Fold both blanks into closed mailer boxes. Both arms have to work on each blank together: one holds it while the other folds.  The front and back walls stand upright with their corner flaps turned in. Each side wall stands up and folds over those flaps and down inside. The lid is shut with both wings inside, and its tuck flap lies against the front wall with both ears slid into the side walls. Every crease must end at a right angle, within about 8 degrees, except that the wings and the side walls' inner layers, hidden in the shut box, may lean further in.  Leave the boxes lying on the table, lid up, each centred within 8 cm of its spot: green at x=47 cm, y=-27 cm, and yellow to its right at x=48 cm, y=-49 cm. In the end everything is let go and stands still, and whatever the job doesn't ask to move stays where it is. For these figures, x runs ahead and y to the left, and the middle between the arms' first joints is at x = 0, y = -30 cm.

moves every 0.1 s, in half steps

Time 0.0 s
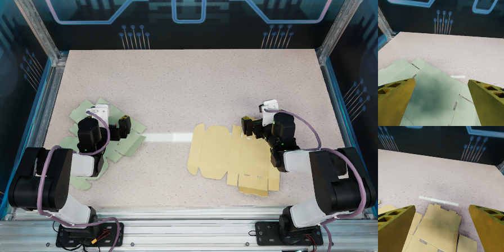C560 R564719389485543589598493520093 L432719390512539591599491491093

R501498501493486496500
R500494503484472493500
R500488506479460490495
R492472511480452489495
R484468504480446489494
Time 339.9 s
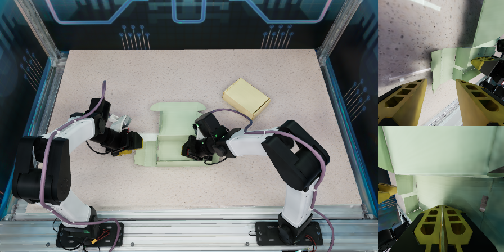C560 R497737359437576515577564500000 L455730362556582507582443503051

R510512493494500494500 L503538497503500500494
R510512490496500493500 L506532497503500500495
R508512491494500494500 L511526497503500500494
R510512493494500494500 L514526494503500500494
R510512493496500493500 L513522493501498501494
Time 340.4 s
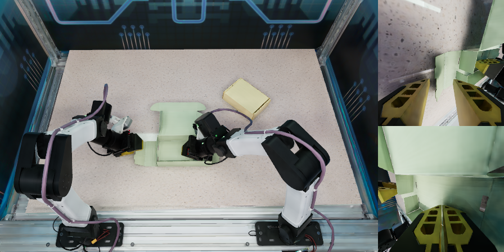C560 R497737359437576515577564500000 L455734363557582509582443502040

R511512491496500493500 L515524490500498500494
R511512491494500494500 L518524490499498501494
R511512494494500494500 L514524489499500501494
R510512493496500493500 L510520490499500501494
R508512491497500494500 L504518490499498501494
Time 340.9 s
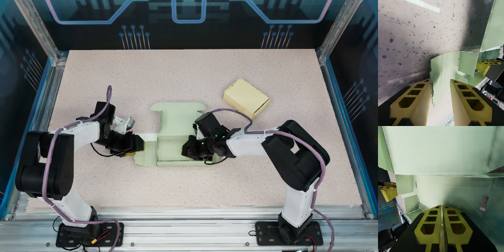C560 R497737359437576515577564500000 L457735363557582509582443502030

R510512490494500494500 L503516489499498501494
R511512494494500494500 L503516489499498501494
R511512494494500494500 L504518487499500501494
R511512491494500494500 L504514490500500503494
R510512490494500494500 L503508497
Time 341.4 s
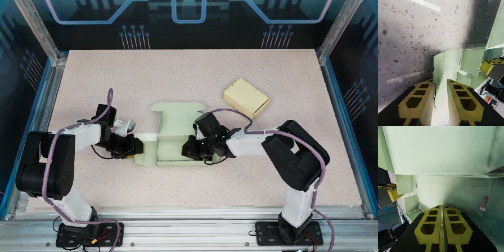C560 R497737359437576515577564500000 L458737361557582508582443502019

R510512490494500494500
R510512490496500493500 L497502503
R510512490496500493500 L496502501
R511512491496500493500 L496502499
R511512494494500494500 L496502499
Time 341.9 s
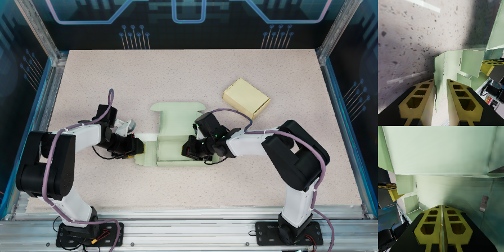C560 R497737359437576515577564500000 L458737362557582509582443502018

R511512494494500494500
R510512493496500493500
R510512490494500494500
R510512490494500494500
R510512493494500494500 L500500497499500499495
R511512491496500493500 L501500499499500499495
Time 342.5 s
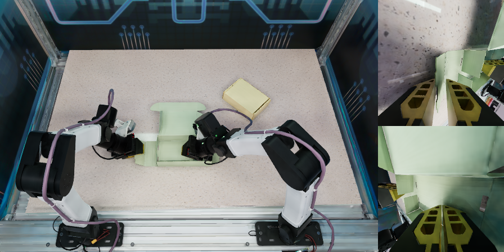C560 R497737359437576515577564500000 L458737362556582509582444502015

R510512493496500493500 L504496499499500499494
R511512491494500494500 L510492498499500499495
R510512493494500494500 L510492498499500499495
R511512491494500494500 L508492500500500500495
R508512491496500493500 L504492501500500500495
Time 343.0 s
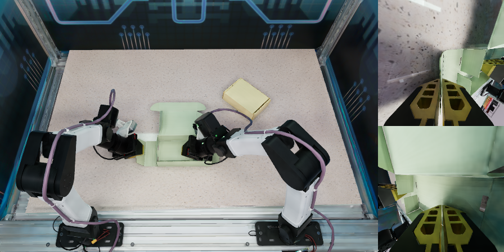C560 R497737359437576515577564500000 L459737361556582508582443502002

R508512491494500494500 L503492503
R510512493494500494500 L500492503
R513512493494500494500 L500492503
R511512491494500494500 L500492503
R510512490496500493500 L501480504500500506500
R510512490494500494500 L501466504502500513500
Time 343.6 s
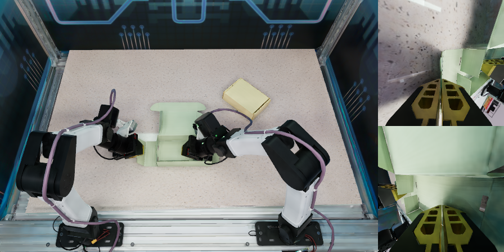C560 R497737359437576515577564500000 L459737361555583508583445502001

R511512491494500494500 L509452506502500527500
R511512491494500494500 L517444505502498538500
R510512490494500494500 L527448504500498545500
R510512490494500494500 L530456501499498550500
R510512490494500494500 L521470501499496552500
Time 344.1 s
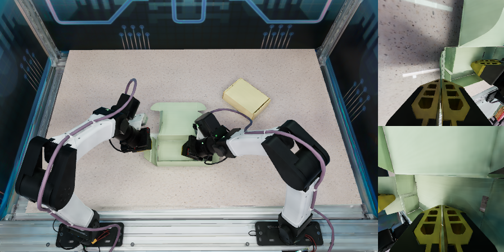C560 R497737359437576515577564500000 L465727362538592508593462500001

R510512490494500494500 L509482503499496552500
R511512491494500494500 L499494504499496547500
R511512491494500494500 L493496504499494544500
R511512491494500494500 L494496503499496541500
R510512490494500494500 L499494504500496540500
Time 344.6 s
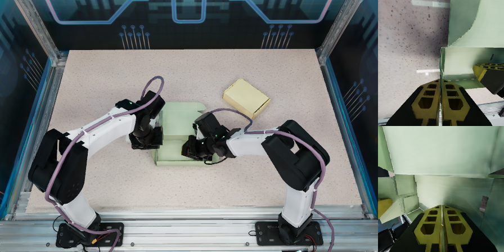C560 R496737359437576515577564500000 L470725362511599508599489500001

R510512490494500494500 L496494504499496533500
R510512490494500494500 L494496506500496537500
R510512490494500494500 L494496506500496542500
R510512490494500494500 L493496504500496534500
R510512490494500494500 L489496503502496524500
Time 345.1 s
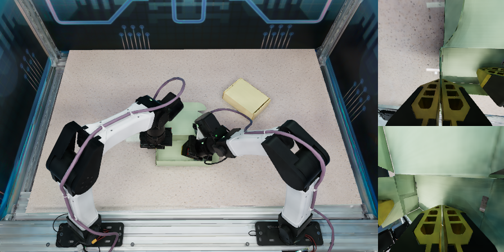C560 R496737359437576515577564500000 L472724362493599508600507500001

R513512490494500494500 L484494504500496514500
R511512491494500494500 L487494504500496511500
R510512490494500494500 L490494504500498508500
R510512490494500494500 L492494506500498508500
R510512490494500494500 L493494504500498506500
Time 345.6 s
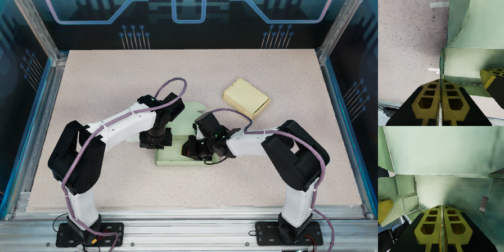C560 R496737359437576516577564500000 L471724362489599508599511500001

R511512489494500494500 L493496504
R511512489494500494500 L494498503
R511514489494500494500 L496498501
R511514489494500494500
R511514489493500493500
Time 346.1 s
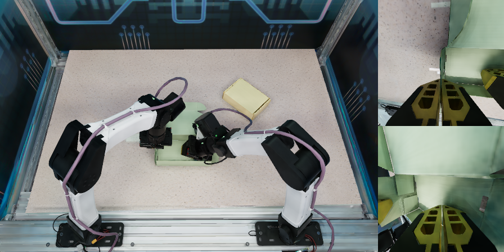C560 R496737360437576516577564500000 L471724362487599508599513500001

R511514489493500493500
R511514489493500493500 L499498501500498500509
R511514489493500493500 L500498500500500500509
R511514489493500493500 L500500500500500500507
R511512489494500494500 L497506497
R511512489494500494500 L499508496
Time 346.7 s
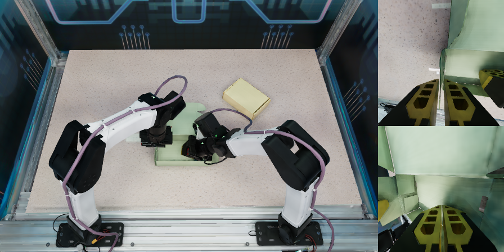C560 R496737360437576516577564500000 L471723363487599508599512502008

R511512489494500494500 L499508496
R511512489494500494500 L506494500498504487516
R511512489494500494500 L513478501498506473516
R511512489494500494500 L527474504508506460520
R511512489494500494500 L544472504519506452512
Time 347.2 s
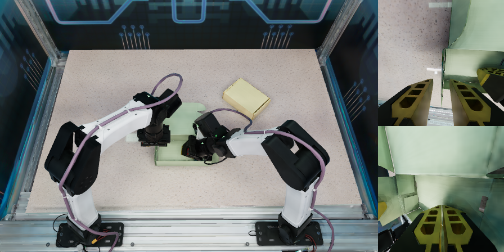C560 R496737360437576516577564500000 L471721362494599509600506503032

R511512489494500494500 L555482507528504449507
R511512489494500494500 L564492512532504450500
R511512489494500494500 L565502519533502454500
R511512489494500494500 L568504522536500457500
R511512489494500494500 L562496522529500464500
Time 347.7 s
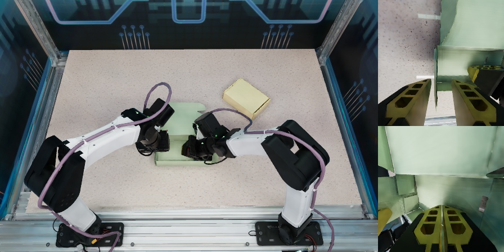C560 R496737360437576516577564500000 L474724361510597522599489502036

R511512489494500494500 L557494525529500470500
R511512489494500494500 L550492526529498476500
R511512489494500494500 L544496521531498480500
R511512489494500494500 L536490521525498483500
R511512489494500494500 L530488524527498487500
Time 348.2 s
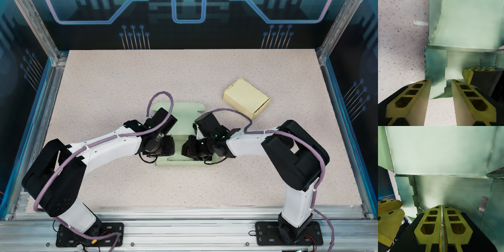C560 R496737360437576516577564500000 L478727361516594531598483502036

R511512489494500494500 L526490525528498491500
R511512489494500494500 L524496521528498494500
R511512489494500494500 L521498518527498495500
R511512489494500494500 L516494518521496493500
R511512489494500494500 L511492517515498493500
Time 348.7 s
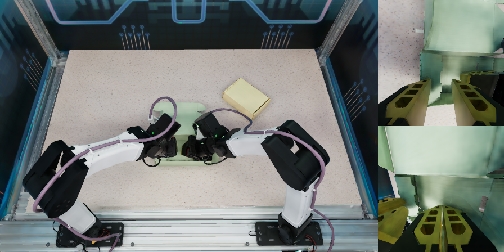C560 R496737360437576516577564500000 L480728362515590540599484501036

R511512489494500494500 L510492513513498493500
R511512489494500494500 L511492511511500491500
R510512487494500494500 L511492511511500491500
R511512489494500494500 L513490510510500493500
R511512489494500494500 L511490508507500493500
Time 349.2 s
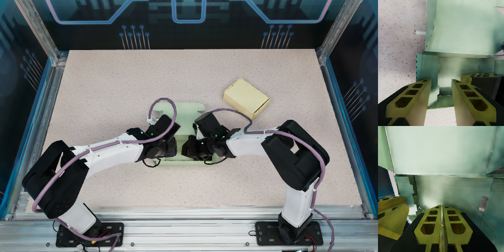C560 R496737360437576516577564500000 L480728363515589543599483501036

R511512489494500494500 L511488508507500493500
R511512489494500494500 L510490507506500494500
R511512489494500494500 L507492504
R511512489494500494500 L506494503
R511512489494500494500
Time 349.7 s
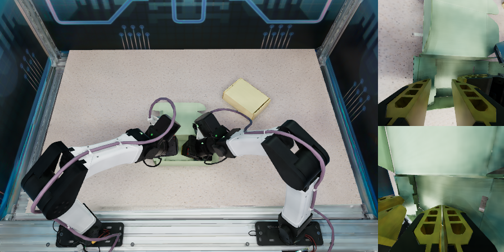C560 R496737360437576516577564500000 L481727364517588545598480501036

R511512489494500494500
R511512489494500494500
R511512489494500494500 L489488503509498511500
R511512489494500494500 L476478504519498524500
R511512489494500494500 L468480505519498527500
R511512489494500494500 L462490502513498527500
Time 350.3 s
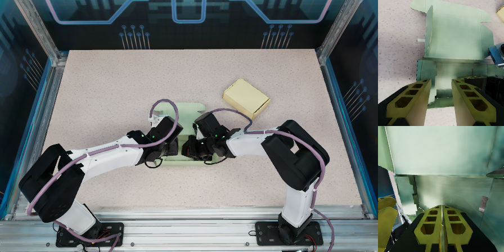C560 R496737360437576516577564500000 L481724365513585552599484500036

R511512489494500494500 L458504500506498525500
R511512489494500494500 L458514495503500525500
R511512489494500494500 L459518491500502525500
R511512489494500494500 L460518489500502525500
R511512489494500494500 L466514489500502523500
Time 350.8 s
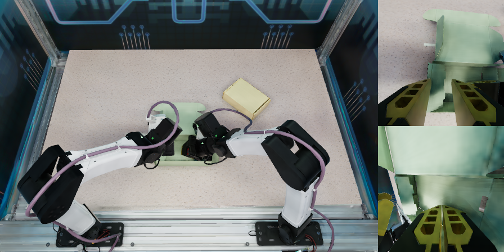C560 R496737360437576516577564500000 L476723366505582557600493502036

R511512489494500494500 L472512489499502518500
R511512489494500494500 L477512489497504514500
R511512489494500494500 L480510489496504513500
R511512489494500494500 L482510490494504511500
R510512487494500494500 L483510492494502511500
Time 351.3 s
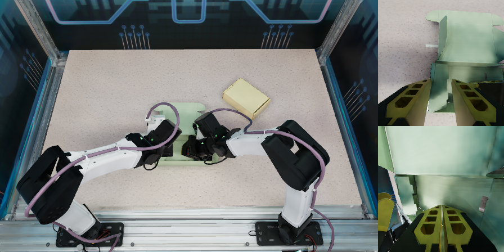C560 R496737360437576516577564500000 L475723366502581558600496502036

R510512487494500494500 L484510490494502511500
R511512489494500494500 L486510492496502510500
R513512490494500494500 L489508494496502507500
R511512489494500494500 L493508496
R511512489494500494500 L494506497
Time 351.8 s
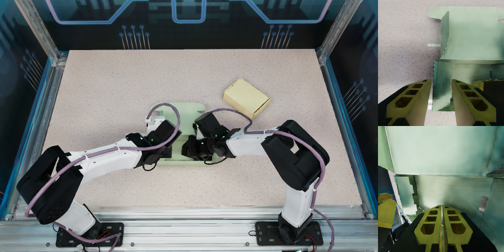C560 R496737360437576516577564500000 L474724365500582557600500500036

R511512489494500494500 L496504499
R511512489494500494500 L497504500
R511512489494500494500
R511512489494500494500
R511512489494500494500 L500512500
R511512489494500494500 L497522500
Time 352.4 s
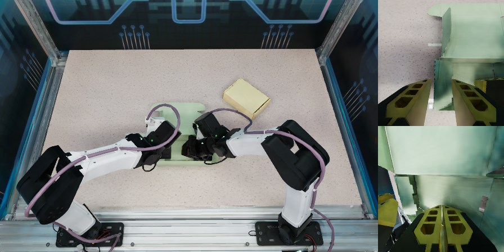C560 R496737360437576516577564500000 L473725364499583556600502500036

R511512489494500494500 L499530501
R511512489494500494500 L507528507
R511512489494500494500 L513524513506500494500
R511512489494500494500 L514518514506500494500
R511512489494500494500 L514516514506500494495
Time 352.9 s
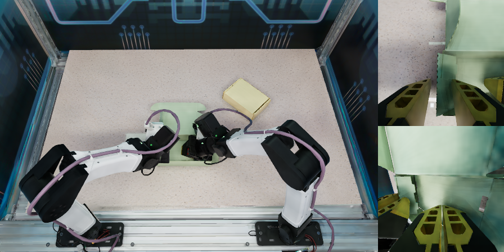C560 R496737360437576516577564500000 L471730363498584555600503500036

R511512489494500494500 L513516515504500496495
R510512487494500494500 L511516514504500496494
R511512489494500494500 L507516513504500496494
R511512489494500494500 L506514511504498496494
R511512489494500494500 L506510511504498496494
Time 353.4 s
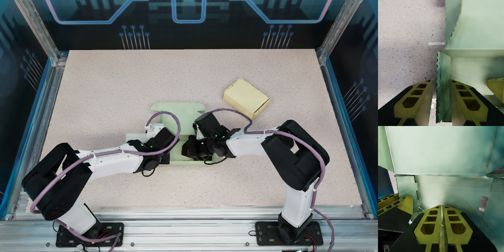C560 R496737360437576516577564500000 L471732363498583555600503499025

R511512489494500494500 L506508514504498496494
R511512489494500494500 L506506514504498496494
R511512489494500494500 L506504514504498496494
R511512489494500494500 L504504513503498497494
R511512489494500494500 L504506513503498497494
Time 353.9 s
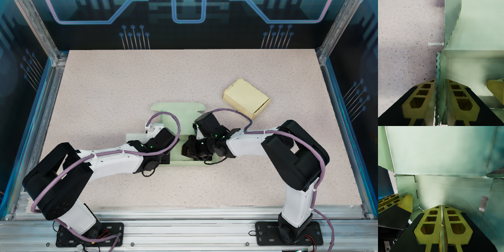C560 R496737360437576516577564500000 L472733363499583556600502500013

R511512489494500494500 L504504510503498497495
R511512489494500494500 L503502508503500497495
R511512489494500494500 L503498506
R511512489494500494500
R511512489494500494500 L503498503
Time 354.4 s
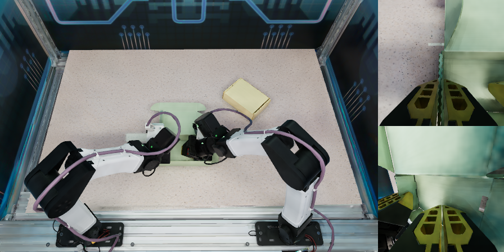C560 R496737360437576516577564500000 L472733364499583556600502500006

R511512489494500494500
R511512489494500494500 L503498503
R511512489494500494500
R510512487494500494500
R510512487494500494500
R511512489494500494500
R511512489494500494500
R511512489494500494500
R511512489494500494500
R511512489494500494500
R511512489494500494500
R511512489494500494500
R511512489494500494500
R511512489494500494500
R507486493494500494500
R503458500494502494500
R531446500494502480500
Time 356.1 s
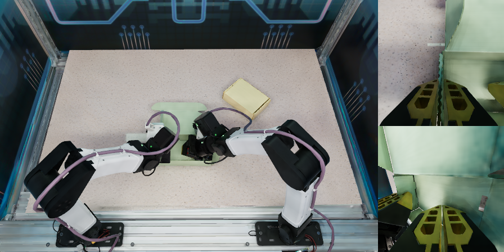C560 R497737360440579515579561499000 L472733365500582557600500500006

R554438499494500472500
R557434499498498473500
R554434505504498479500 L496500496
R541432512510496487500 L496500496
R530432518513496493500 L496500496
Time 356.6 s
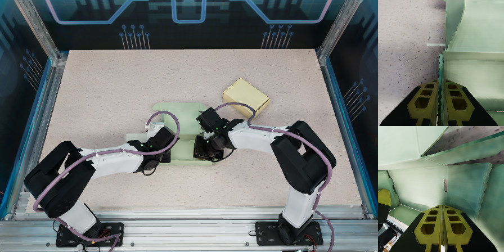C560 R510737356461592508592540494000 L473733365501582557600499499007

R519432521513496498500 L496500496
R509430525514496503500 L496500496
R502432527516496507500 L496500496
R497436528517498508500 L496500496
R493440530516498510500 L494500497
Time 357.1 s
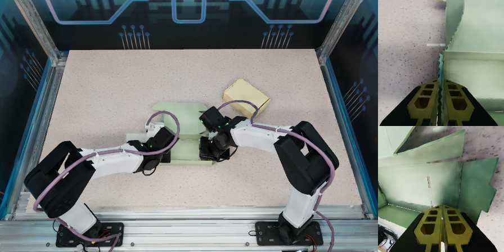C560 R515737355469595507595532495000 L473733365501582557600499499007

R489444531517498511500 L494500497
R489448531517498511500 L494500497
R489448531517500511500 L494500497
R488448530516500513500 L493500499
R488448530516500513500 L494500497
R488448530516500513500
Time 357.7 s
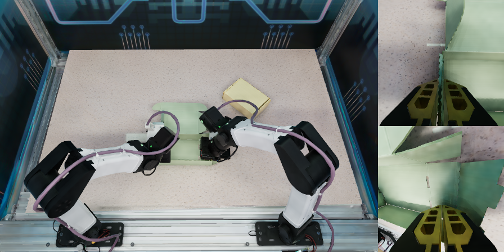C560 R516737355470595507595530497000 L472733365501582557600500500007

R488448530516500513500
R488448530516502513500
R483450528514500514500
R475452523513498515500 L506500500
R473462519510498515500 L507498501
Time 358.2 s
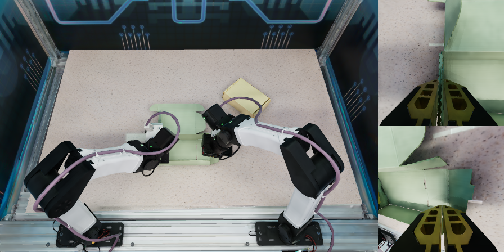C560 R517733358470595512595531497000 L471733364497582557600503501006

R476474513506498511500 L509498503
R482486507503498508500 L510500501
R484494504501498507500 L510500501
R487498502 L510500501
R490498502 L508498500
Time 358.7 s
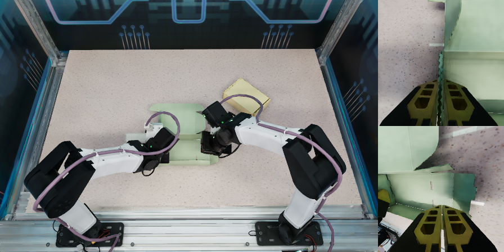C560 R516731359467594513594533498000 L471733364497582557600503501006

R492498503 L510498501
R492498503 L508500500
R494500503 L507500501
L508498500
L507498501
